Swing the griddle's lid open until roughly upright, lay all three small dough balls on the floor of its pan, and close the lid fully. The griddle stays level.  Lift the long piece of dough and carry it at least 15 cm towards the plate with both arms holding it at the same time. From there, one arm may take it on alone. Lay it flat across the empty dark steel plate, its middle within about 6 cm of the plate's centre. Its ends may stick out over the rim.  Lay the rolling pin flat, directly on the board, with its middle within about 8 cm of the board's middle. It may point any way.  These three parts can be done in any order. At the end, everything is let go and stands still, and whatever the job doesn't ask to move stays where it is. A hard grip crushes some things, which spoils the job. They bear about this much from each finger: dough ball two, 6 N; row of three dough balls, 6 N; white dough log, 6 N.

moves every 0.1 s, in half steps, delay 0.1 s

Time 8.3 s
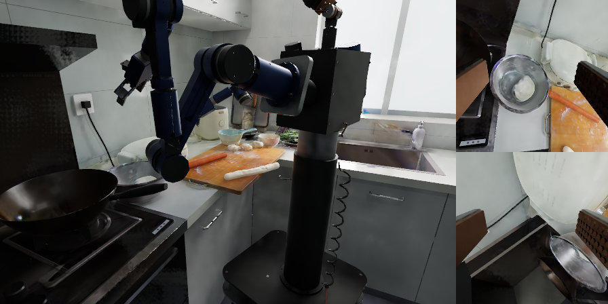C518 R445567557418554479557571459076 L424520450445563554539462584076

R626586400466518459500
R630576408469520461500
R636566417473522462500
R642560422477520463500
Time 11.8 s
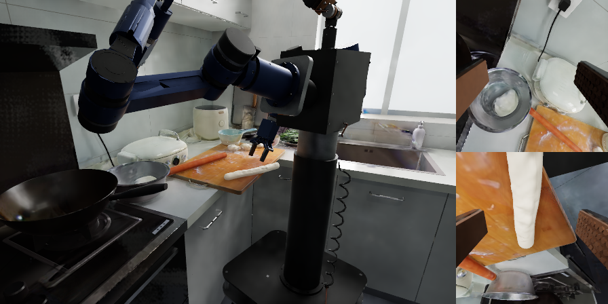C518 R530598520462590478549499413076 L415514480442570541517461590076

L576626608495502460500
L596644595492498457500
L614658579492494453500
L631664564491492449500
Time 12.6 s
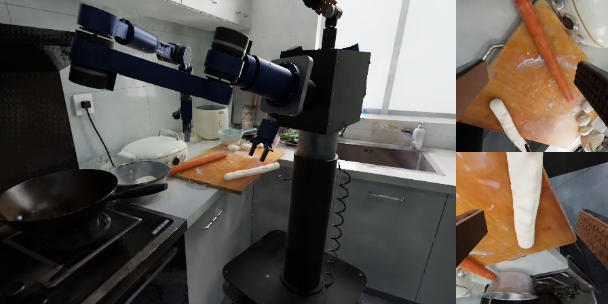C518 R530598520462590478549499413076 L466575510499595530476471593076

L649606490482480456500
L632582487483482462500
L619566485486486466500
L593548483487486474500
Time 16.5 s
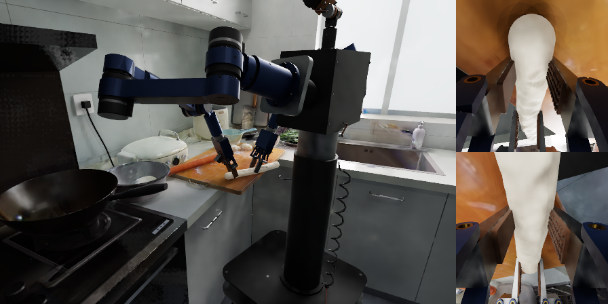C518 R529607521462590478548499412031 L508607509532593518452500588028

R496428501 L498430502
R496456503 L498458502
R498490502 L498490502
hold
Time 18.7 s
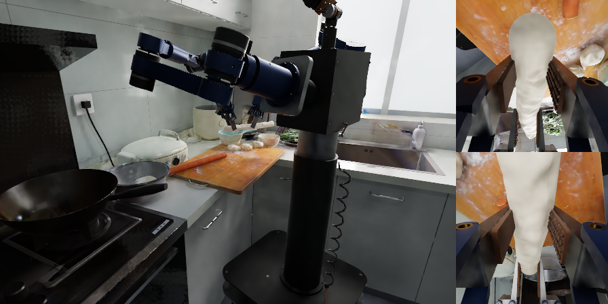C518 R529569567462590479549500413031 L507568555532593518451500587028

L500500500500500500531
L502500500500500500521
L500500500500500500505
hold
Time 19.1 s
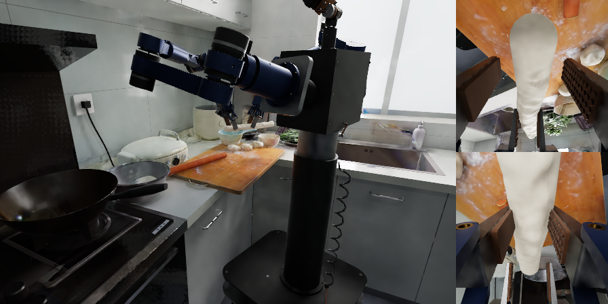C518 R529569567462590479549500413031 L507568555532593518451500587057

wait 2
L500474500
L500450500
L500430502
L500420502
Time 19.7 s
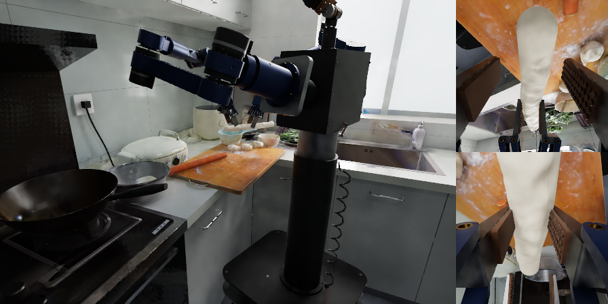C518 R529569567462590479549500413031 L508560555532593517452500588057

L499452504
L499486504
hold
hold
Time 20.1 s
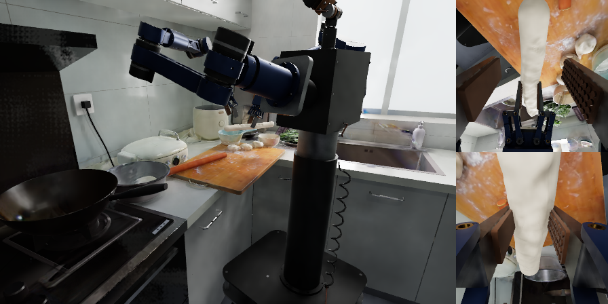C518 R529569567462590479549500413031 L507553555532593518452500588057

hold
L498500500
L492502503500494500500
L485506509498486502500
L476510514496480503500
L469512518496476503500
L463514521498470502500
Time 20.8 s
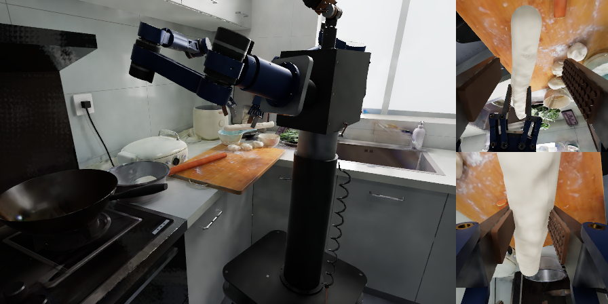C518 R529569567462590479549500413031 L502555558528594520440501580057

L458516524498466502500
L450516525496462501500
L444518526496458501500
L442518527498456502500
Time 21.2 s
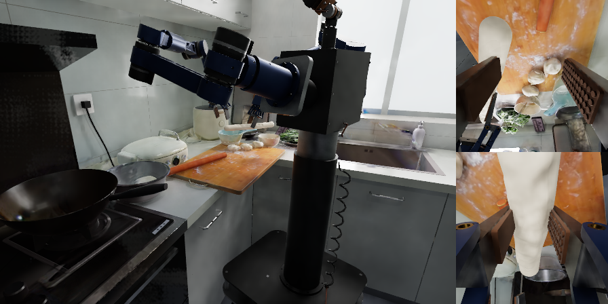C518 R529569567462590479549500413031 L492558564521594526419502558057

L436518528500452502500
L432518528500450500500
L428520527500448500500
L429518525502448500500
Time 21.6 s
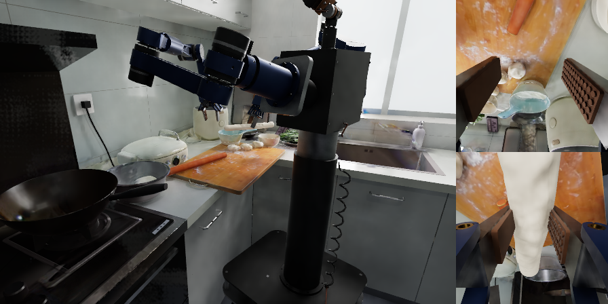C518 R529569567462590479549500413031 L478562570509594531403502523057

L427516523504448499500
L425516524506448499500
L423514522508448497500
L426514517508450497500
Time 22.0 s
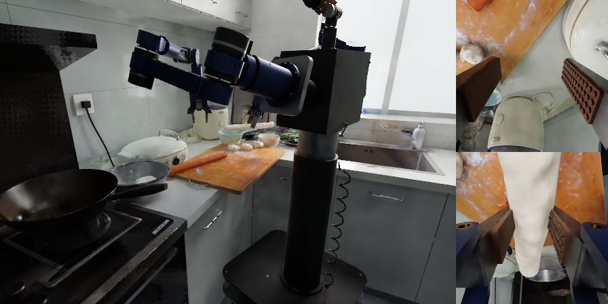C518 R529569567462590479549500413031 L462565576497593537402504482057

L426512515508450499500
L428510515509452496500
L431508514509454496500
L435508510510458498500
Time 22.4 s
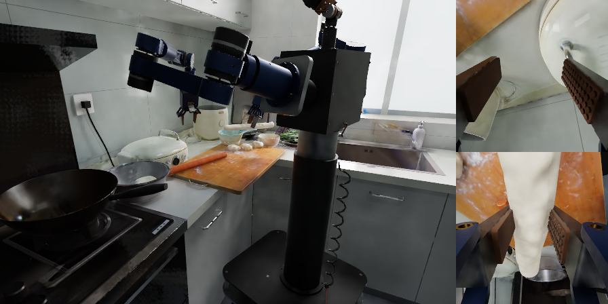C518 R529569567462590479549500413031 L445567579485590540416509447057

L441506509512462498500
L442506506511464496500
L448504505510468498500
L456504504508474499500
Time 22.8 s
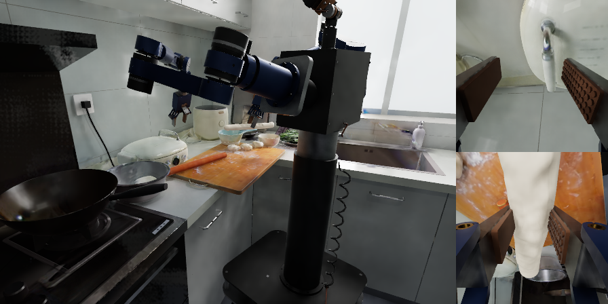C518 R529569567462590479549500413031 L433568581475587542433516427057

L462502503508478499500
L470502501506482499500
L480502502504488499500
L488500502504492499500
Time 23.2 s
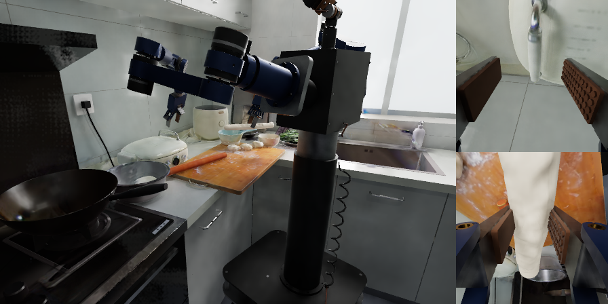C518 R529569567462590479549500413031 L427569581470586542444520420057

L496500501
hold
hold
hold
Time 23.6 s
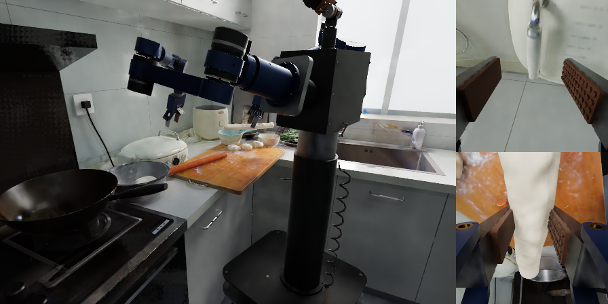C518 R529569567462590479549500413031 L426569582470585543445521419057

hold
R494504534491520495500
R486516628467570486500
R497530744444624480500
R542544826433656477500
R540528712463594486500
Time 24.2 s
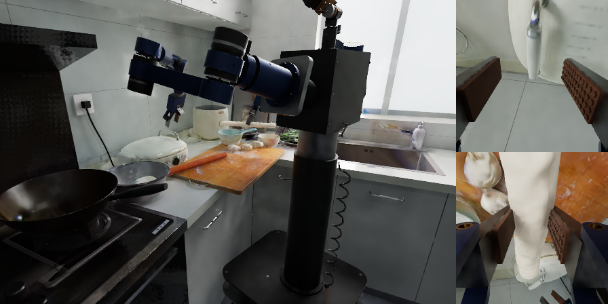C518 R530575613456587479468463413031 L426569582470585543445521419057

R576524710468592491500
R617524759456620494500
R614516715471592497500
R551506580490534500500
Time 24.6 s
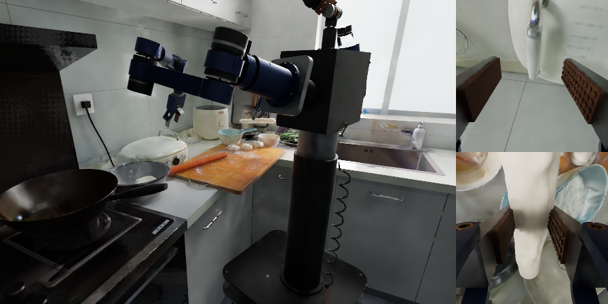C518 R549579657449586491422450463031 L426569582470585543445521419057

R511502514
hold
hold
hold
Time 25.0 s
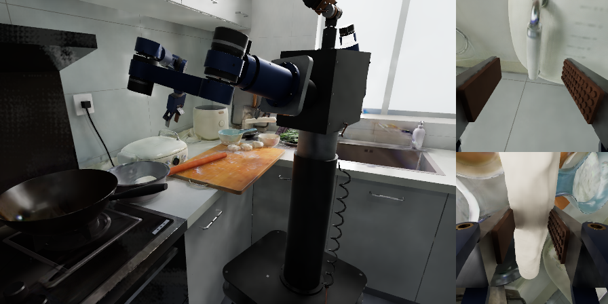C518 R550579658449586491421449465031 L426569582470585543445521419057

R496506511504500497500
R487520539513496494500
R472536572524490488500
R460546595533488482500
R447550603539486479500
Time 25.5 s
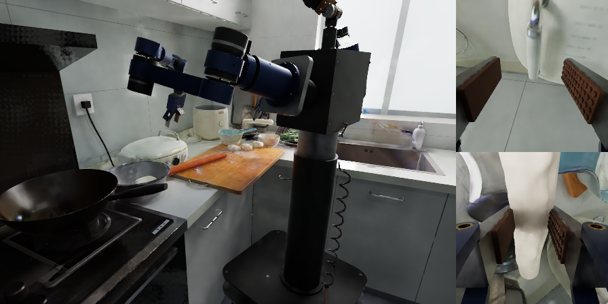C518 R545585673456590504420463453031 L426569582470585543445521419057

R439546602541484478500
R435538591539484479500
R440528572535486482500
R450520550528490487500
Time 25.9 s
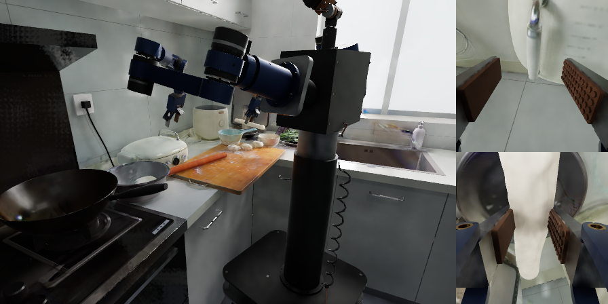C518 R533593694469591527422492438030 L426569582470585543445521419057

R468512524515494493500
R487504504
hold
hold
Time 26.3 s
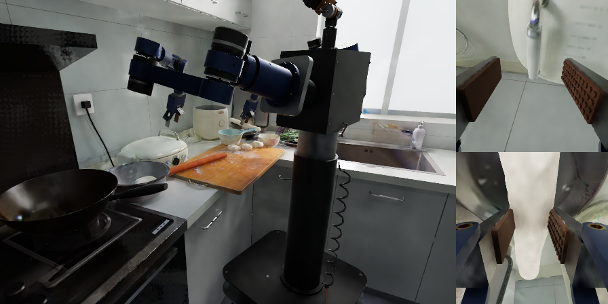C518 R529595697471590533423499436030 L426569582470585543445521419057

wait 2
R500512502
R500524500
R502530500
R500530500
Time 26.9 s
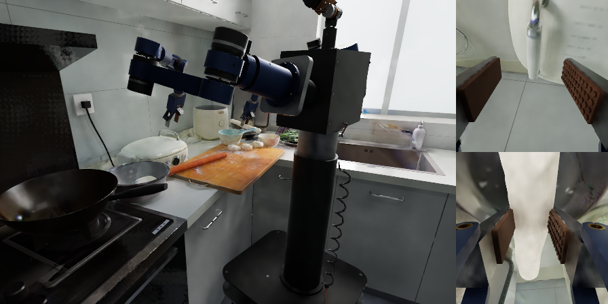C518 R529598697471590533423499436030 L426569582470585543445521419057

R500522498
R500522498
R500526500
R502528498
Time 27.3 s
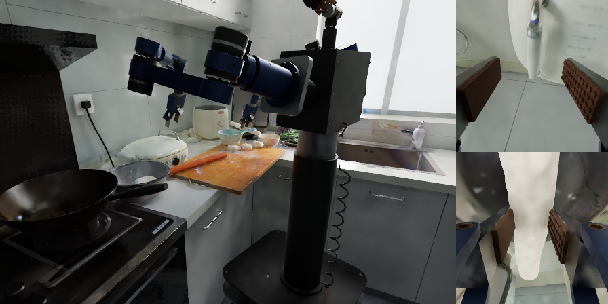C518 R529603697471590533423499436030 L426569582470585543445521419057

R500530498
R500522500
R500510500500500500540
R500504498500500500540
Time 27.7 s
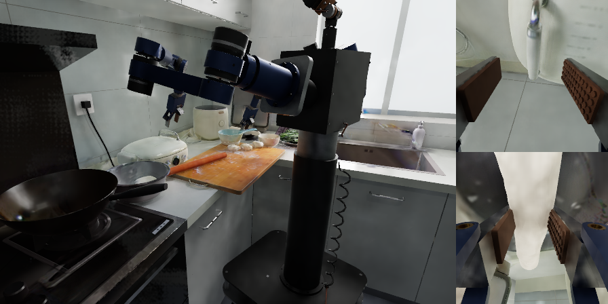C518 R529607698471590533423499436041 L426569582470585543445521419057

R500502498500500500528
R500500500500500500509
hold
hold
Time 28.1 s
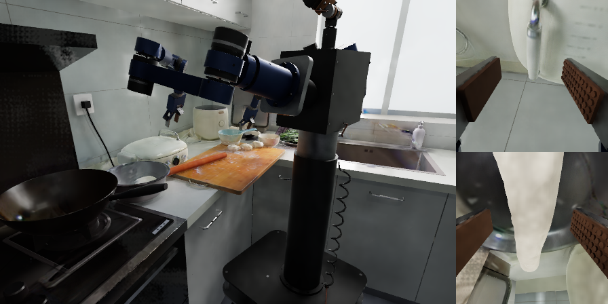C518 R529607698471590533423499436069 L426569582470585543445521419057

hold
R500478500
R500454500
R500434502
R500426502
R498456502
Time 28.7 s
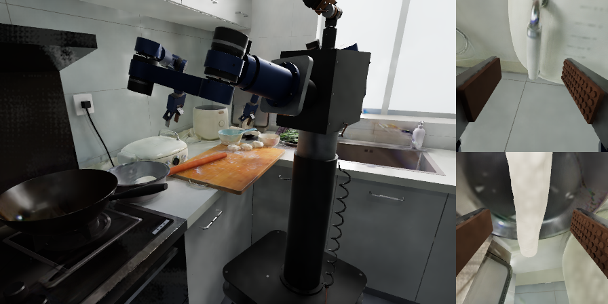C518 R529596697471590533423499436069 L426569582470585543445521419057

R498486502
hold
hold
L497510505500500500485
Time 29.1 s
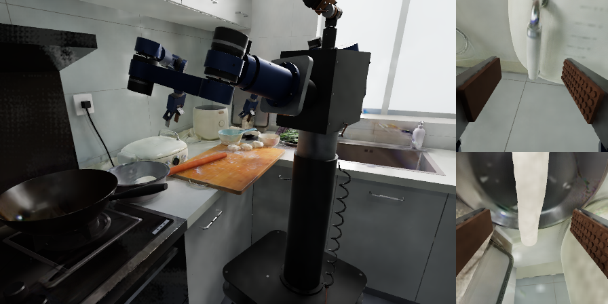C518 R528593698471590533423499436069 L426569582470585543445521419057

L494522509500500500485
L492526510498500500489
L492526510
L494524513
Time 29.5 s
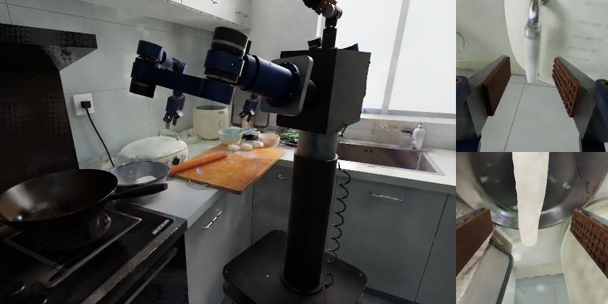C518 R528593698471590533423499436069 L424573584470585542446521419041

L497516509
L495518507
L494522509
L494526509500498498500
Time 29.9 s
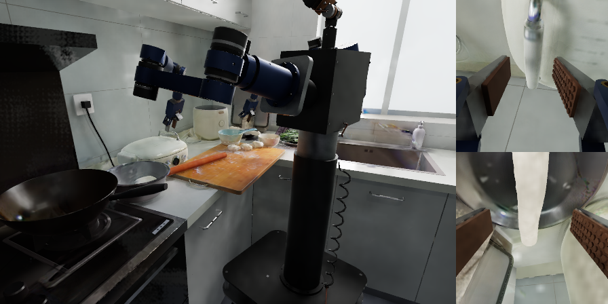C518 R528593698471590533423499436069 L423577586469585542446521419041

L494526511
L492526512
L495516507
L500506502500500500460
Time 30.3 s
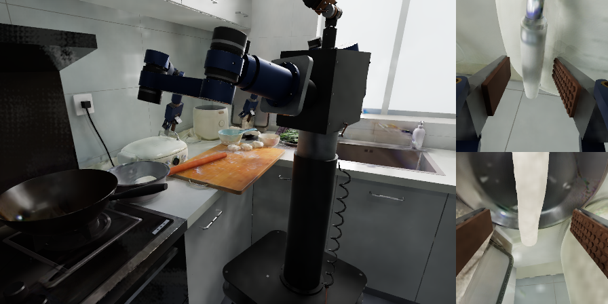C518 R528593698471590533423499436069 L421582588470586542446521418041

L502502500500500500460
L500500500500500500471
L500500500500500500482
L500500500500500500482
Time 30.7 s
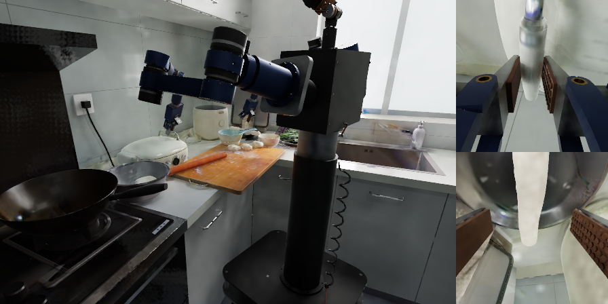C518 R528593698471590533423499436069 L421582588470586542446521418020

L500500500500500502482
L495472493508500497490
L492444487515500491490
L477418474522498486490
L471404463527498483490
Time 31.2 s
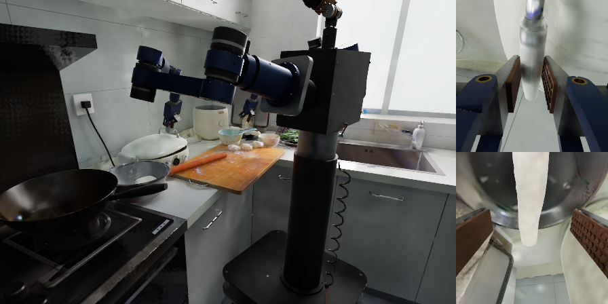C518 R528593698471590533423499436069 L421573585475583550447532421020

L459402452529498483490
L464412447527500481490
L459424450529498481490
L464440456531496480490
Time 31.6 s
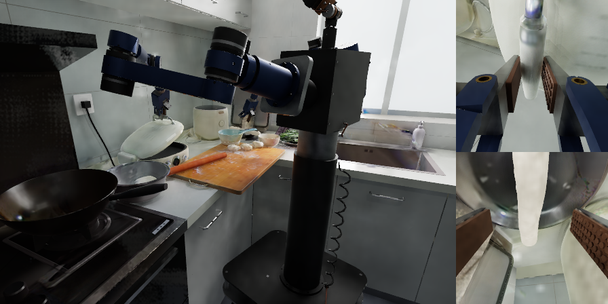C518 R528593698471590533423499436069 L415554575487573567453555431020

L467452453531498478490
L465456453529498481490
L461458450531496478490
L462462448530496476490
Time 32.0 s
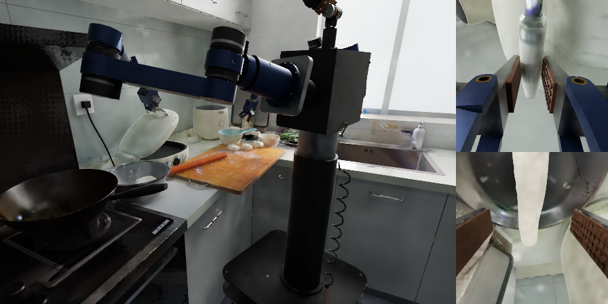C518 R528593698471590533423499436069 L409544566497556583463576447020

L472478458522498484490
L481490471514498489490
L482488477512498490490
L484488478512498490490
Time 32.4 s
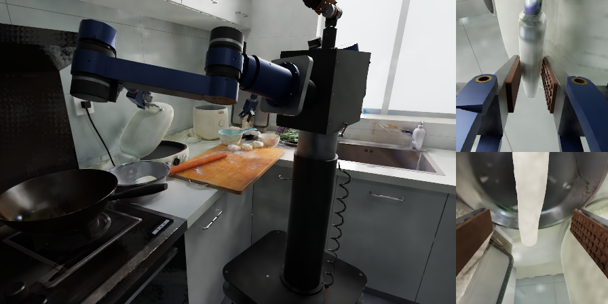C518 R528593698471590533423499436069 L404539560501544590470586458020

L486488478512498490490
L484490477512498490490
L484490477512498490490
L484492478512498490490
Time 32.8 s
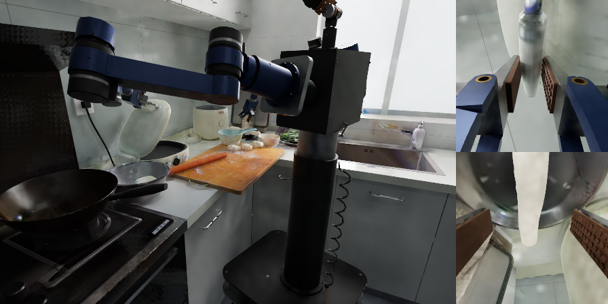C518 R528593698471590533423499436069 L401536555503535594476591467020

L484492477512500490490
L484492477510500490490
L484492477510498490490
L484492477512498490490
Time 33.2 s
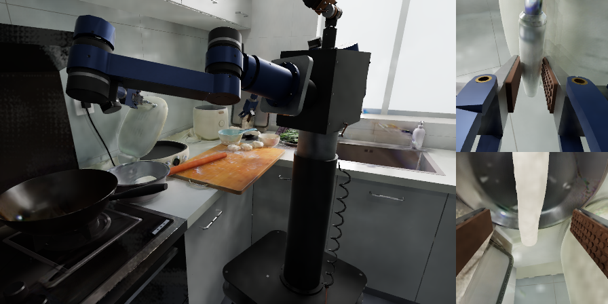C518 R528593698471590533423499436069 L398534550506526596481595475020

L484494477512500490490
L484496477512500490490
L484496478510498490490
L484496478510498490490
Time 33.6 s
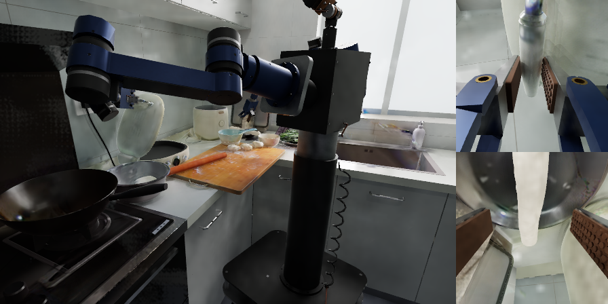C518 R528593698471590533423499436069 L395532546507516598488598484020

L484498477512500490490
L483500475513500492490
L486498476513500492490
L484498478510500490490
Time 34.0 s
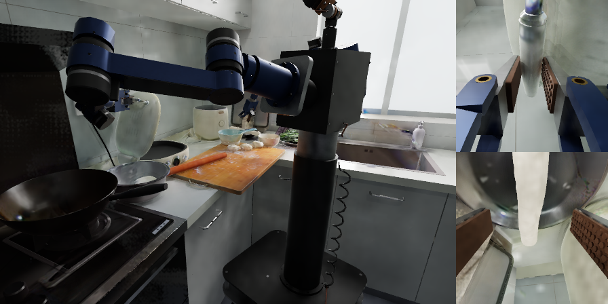C518 R528593698471590533423499436069 L391531540508506600495600494020

L484502478511500492490
L484502477513498492490
L484502477512498490490
L486502476512500490490
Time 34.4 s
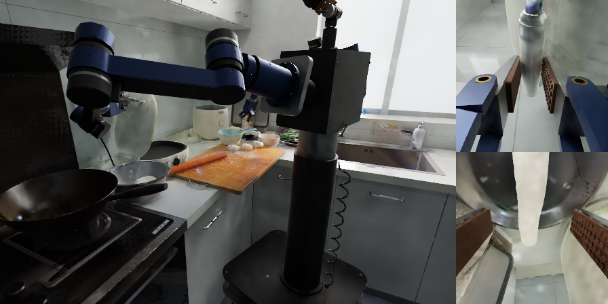C518 R528593698471590533423499436069 L388530535508496600501600504020

L486502476511500492490
L486504478511500492490
L484504477513500492490
L486506476512500490490
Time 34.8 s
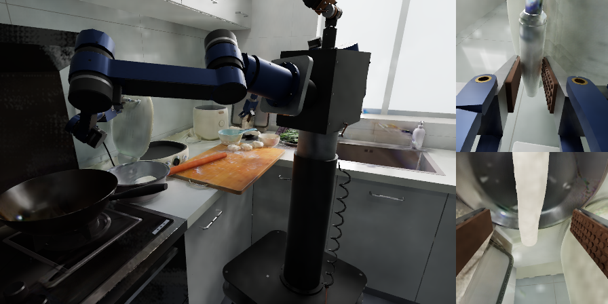C518 R528593698471590533423499436069 L385530530507486599507599513020

L486506476510500490490
L486504478511500492490
L486506478513500492490
L486508478513500492490
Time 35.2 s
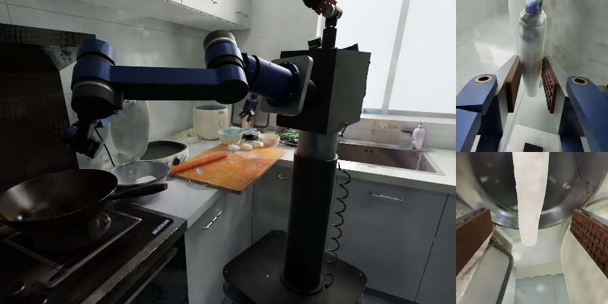C518 R528593698471590533423499436069 L381530525506477597513597522020

L486508478512500490490
L486508478512500490490
L488508480511500492490
L494506489505500495525
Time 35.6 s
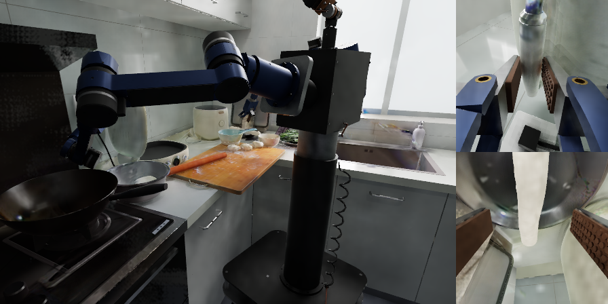C518 R528593698471590533423499436069 L378531520504467594519593531020

L498504498500500498525
L500502500500500500522
L500500500500500500506
hold
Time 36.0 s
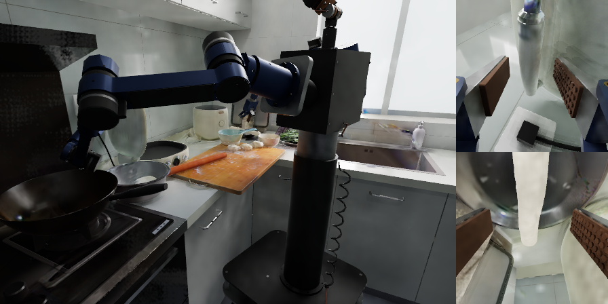C518 R528593698471590533423499436069 L378532520504467594520593532043

hold
hold
L500502488500500500527
L500506478500500500527
L499508472500500500519
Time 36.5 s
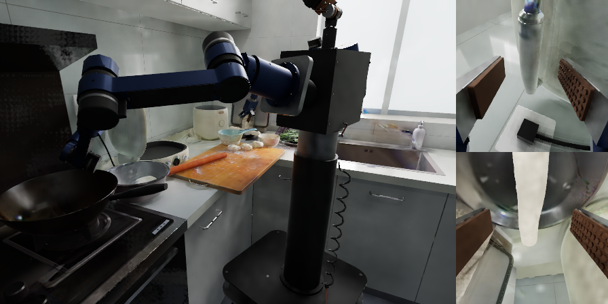C518 R528593698471590533423499436069 L378533518504467594520593532066

L499506474
L500506476
L512474463
L524440451
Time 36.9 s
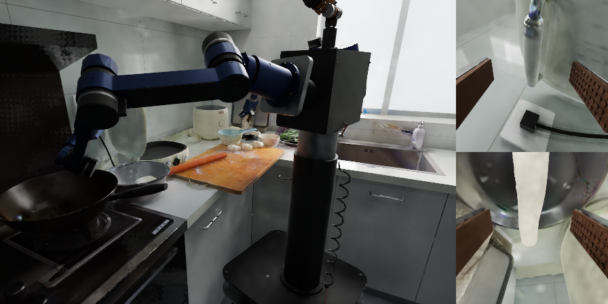C518 R528593698471590533423499436069 L379531512504467594521593532069

L534428449
L542432452
L551436454
L555442456
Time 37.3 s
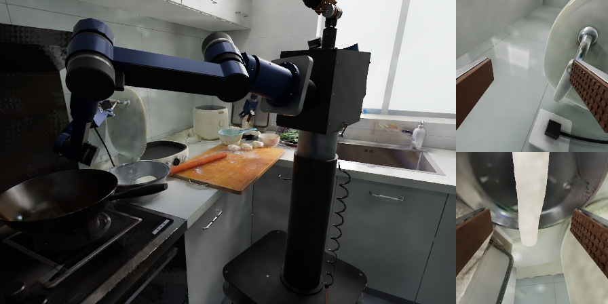C518 R528593698471590533423499436069 L389517502504467594521593532069

L561444455
L563446456
L534470476
L507492493
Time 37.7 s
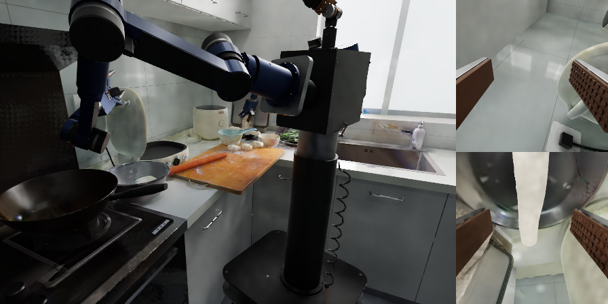C518 R528593698471590533423499436069 L400507494504467594521593532069

hold
hold
R489494473497496496500
R469476404490480492500
R449452318483460485500
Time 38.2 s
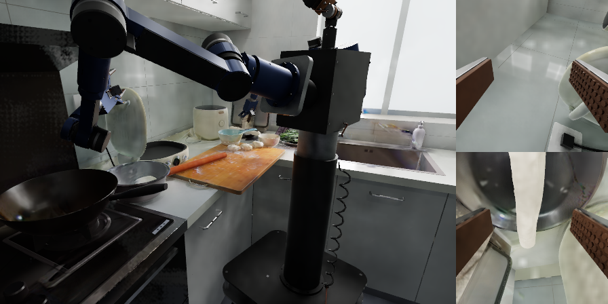C518 R526592688472592528428499431069 L400507494504467594521593532069

R458428256480442477500
R490412226479428471500
R532408236484424466500
R564414277490428467500
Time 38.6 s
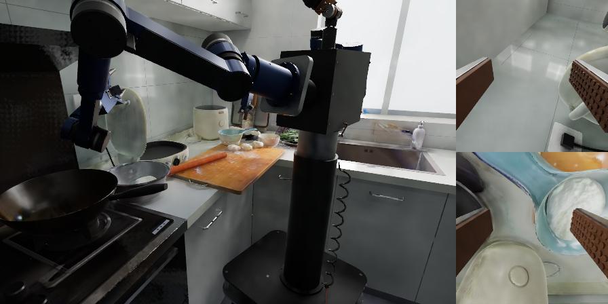C518 R526576634487599503470499405069 L400507494504467594520593532069

R572432337495440474500
R553458409499462484500
R519482468501486494500
R501496494
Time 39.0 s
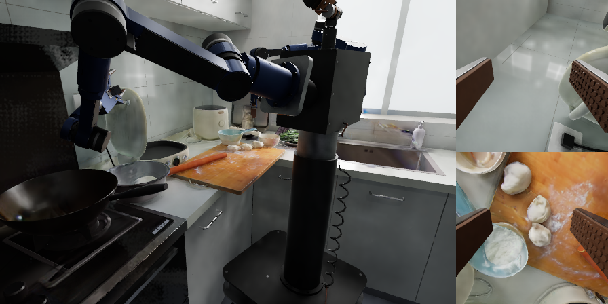C518 R537566611500600499499499400069 L400507494504467594520593532069

hold
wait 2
R501520508
R509568525501498492500
R521622539499498484500
